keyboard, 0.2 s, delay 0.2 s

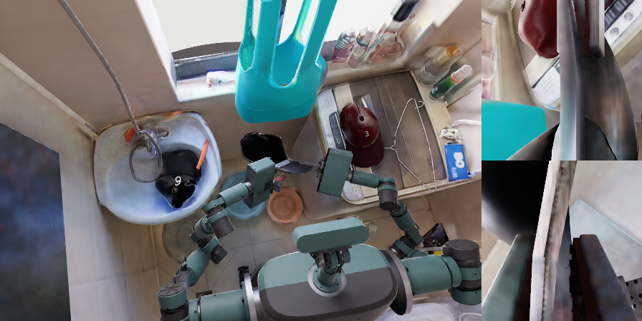R 205 1104 258, -97 3 23, -17 55 -82, 8. L 136 1060 231, 79 41 45, -9 80 -59, 54. Camera 2127, 0 97 24, 100 0 0

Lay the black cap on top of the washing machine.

R> x8 L> r1
